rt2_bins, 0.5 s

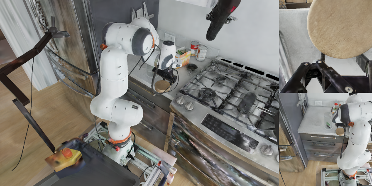R 555 -11 22, 17 -3 -98, 19 98 0, 63. Camera -374 -389 845, 60 41 -69, 56 -83 0

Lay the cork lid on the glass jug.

0 107 120 179 96 136 164 66
